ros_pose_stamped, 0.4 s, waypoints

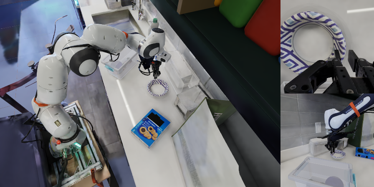R 644 75 77, -4 -10 -99, 28 95 -10, 22. Camera 183 -508 949, 28 48 -83, 86 -50 0
pose: {position: {x: 0.6437, y: 0.0755, z: 0.0773}, orientation: {x: -0.143, y: -0.988, z: 0.051, w: 0.010}}
gripper: {position: 0.0220}

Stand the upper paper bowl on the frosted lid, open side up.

pose: {position: {x: 0.6472, y: 0.0756, z: 0.0488}, orientation: {x: -0.143, y: -0.988, z: 0.050, w: 0.011}}
gripper: {position: 0.0224}
